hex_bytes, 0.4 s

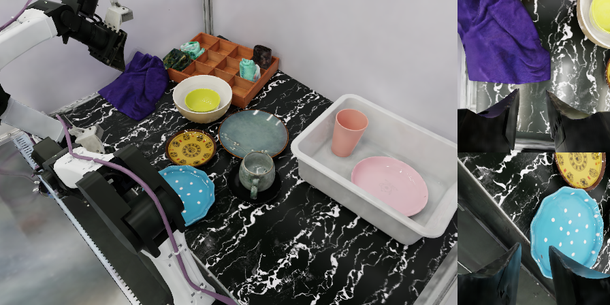R -259 727 530, 29 65 70, 89 -45 5, 33. L -320 622 877, 43 75 50, 76 0 -65, 30. Camera 823, 0 76 65, 100 0 0

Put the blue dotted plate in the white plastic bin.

79E7D987481180E8029CE800800800800800800A52
